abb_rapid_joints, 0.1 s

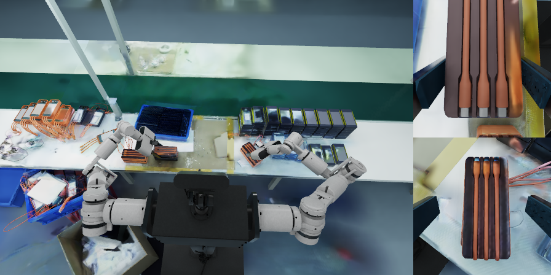R joints -38 44 31 -105 58 68 15, 477 -293 105, 41 30 -86, 58 -81 0, 94. L joints -124 -64 129 -89 -64 84 54, 465 295 73, -1 -49 -87, -100 1 1, 68. Camera -181 -25 1349, 51 2 -86, 4 -100 0
T_ROB_R: MoveAbsJ [-37.9,43.6,30.9,-104.7,58.4,67.8,15.1], vmax, fine, tool0;
T_ROB_R: g_MoveTo 93.7;
T_ROB_L: MoveAbsJ [-123.9,-64.5,128.9,-88.8,-64.4,84.5,54.1], vmax, fine, tool0;
T_ROB_L: g_MoveTo 67.5;

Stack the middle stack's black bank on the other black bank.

T_ROB_R: MoveAbsJ [-38.5,42.4,31.2,-105.0,58.5,67.7,15.0], vmax, fine, tool0;
T_ROB_R: g_MoveTo 94.0;
T_ROB_L: g_MoveTo 26.7;
